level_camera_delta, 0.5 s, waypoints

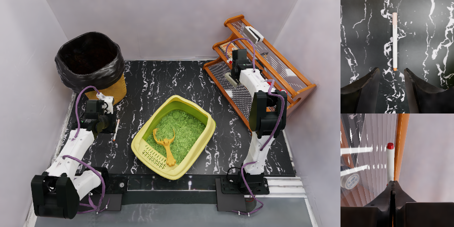R 434 777 654, 72 52 45, 42 -85 31, 0. L -285 857 430, 4 82 57, 100 1 -8, 37. Camera 956, -1 86 50, 100 1 0

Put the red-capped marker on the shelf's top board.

R519494526508498505500 L500500500500500500499
